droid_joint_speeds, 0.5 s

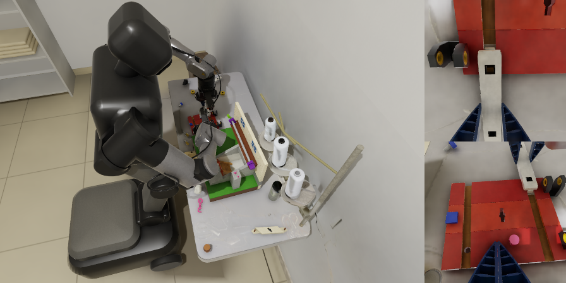R joints -45 -17 72 -76 115 -31 55, 268 186 24, 1 73 -68, 100 0 1, 0. L joints -33 65 -51 -95 -116 -68 -38, 319 344 27, 1 1 -100, -100 -5 -1, 21. Camera 115 -677 1085, 14 58 -80, 97 -23 0

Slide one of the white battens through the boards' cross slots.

[0.00, 0.00, 0.00, 0.00, 0.00, 0.00, 0.00, 1.00, -0.03, -0.04, -0.01, -0.03, -0.04, -0.04, -0.08, 1.00]
